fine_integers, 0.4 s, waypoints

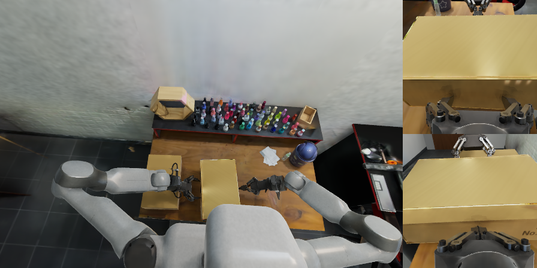R 300 -159 147, -8 80 -59, 100 8 -2, 0. L 282 54 146, 6 -69 -72, -100 -10 1, 89. Camera 66 54 1296, 44 1 -90, 6 -100 2
30016,-15851,14688,-15853,-17037,-7810,0,28239,5381,14631,18745,-16907,7402,8940

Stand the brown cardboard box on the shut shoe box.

30222,-9148,21619,-15570,-17078,-8104,0,28708,10058,21215,18404,-16949,7643,8940
